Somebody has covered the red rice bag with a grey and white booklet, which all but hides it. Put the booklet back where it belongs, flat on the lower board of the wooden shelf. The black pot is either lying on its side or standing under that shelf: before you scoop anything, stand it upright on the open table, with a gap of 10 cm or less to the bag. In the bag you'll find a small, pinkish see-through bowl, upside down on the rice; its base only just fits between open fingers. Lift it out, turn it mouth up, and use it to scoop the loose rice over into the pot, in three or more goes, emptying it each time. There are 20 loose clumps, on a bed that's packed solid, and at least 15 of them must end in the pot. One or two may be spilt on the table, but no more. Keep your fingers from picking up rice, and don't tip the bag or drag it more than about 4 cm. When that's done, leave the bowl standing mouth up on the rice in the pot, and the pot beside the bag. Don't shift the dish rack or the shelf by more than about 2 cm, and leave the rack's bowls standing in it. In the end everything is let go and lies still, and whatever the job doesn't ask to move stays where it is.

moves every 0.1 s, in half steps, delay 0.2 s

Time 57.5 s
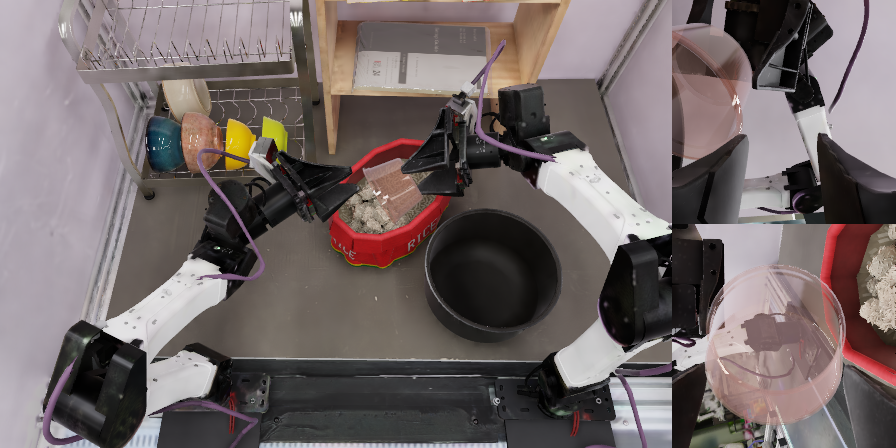C561 R523678370406531515533594511085 L500664362581492558489401501040

R504442502512508512490 L498482508508494498500
R505452497514506508490 L499482505508494498500
R508458493515506505490 L498482504508496498500
R508460493515504505490 L499482503508496498500
R508464493514504504490 L498484501505498497500
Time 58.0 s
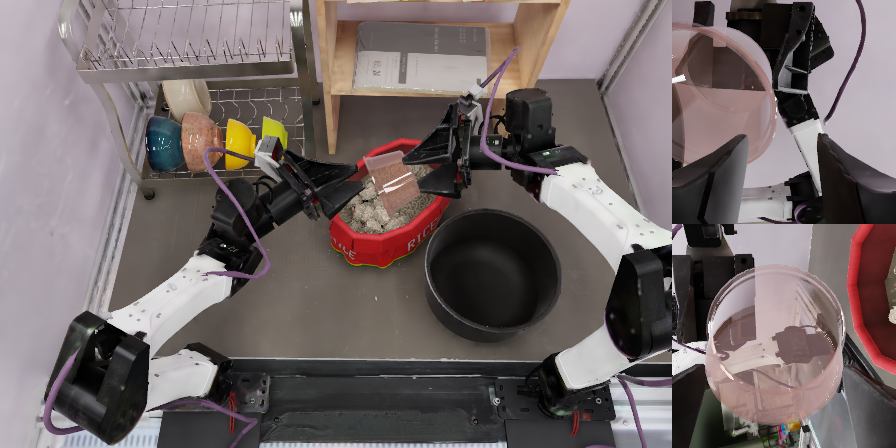C561 R523674371405524520525597504085 L502664363580492559490401500040

R505474497510504501490 L498488501
R502492499 L500494500
R501504502
R500510504
R500510504
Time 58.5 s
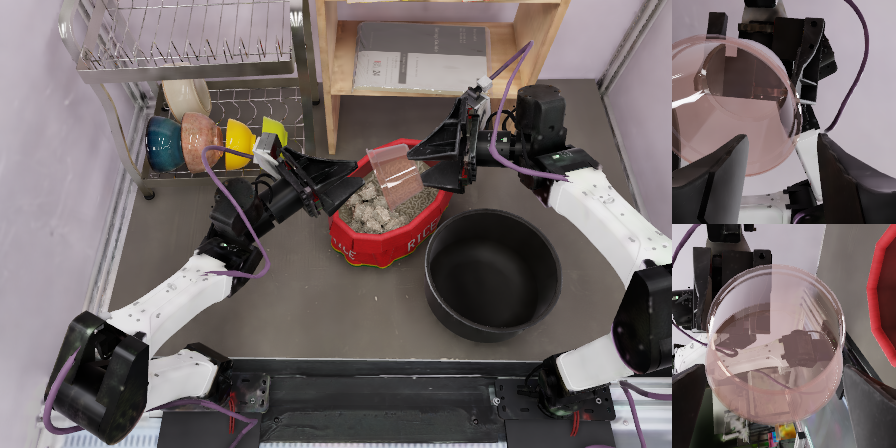C561 R524668370405520523523597510085 L502662364579489560489401497040

R500510504
R499510503
R501508502
R500508500
R500506500
R500506500
